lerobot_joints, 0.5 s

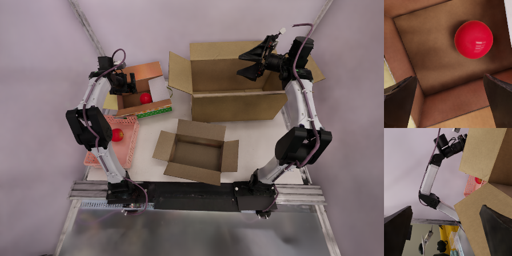R joints -11 95 97 -14 -75 62, 396 -207 420, 44 90 -6, 23 -18 -96, 87. L joints 6 115 105 -40 8 2, 508 342 169, 64 -7 -77, -1 -100 9, 87. Camera -128 -5 838, 50 -1 -87, -2 -100 -1
{"right_j1.pos": -11.1, "right_j2.pos": 95.3, "right_j3.pos": 97.4, "right_j4.pos": -14.2, "right_j5.pos": -74.5, "right_j6.pos": 62.1, "right_grip.pos": 100, "left_j1.pos": 5.8, "left_j2.pos": 115.4, "left_j3.pos": 105.0, "left_j4.pos": -40.3, "left_j5.pos": 8.4, "left_j6.pos": 2.3, "left_grip.pos": 100}

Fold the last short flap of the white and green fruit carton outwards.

{"right_j1.pos": -11.1, "right_j2.pos": 95.3, "right_j3.pos": 97.4, "right_j4.pos": -14.2, "right_j5.pos": -74.5, "right_j6.pos": 62.1, "right_grip.pos": 100, "left_j1.pos": 6.6, "left_j2.pos": 116.7, "left_j3.pos": 97.8, "left_j4.pos": -26.9, "left_j5.pos": 34.7, "left_j6.pos": -14.6, "left_grip.pos": 100}
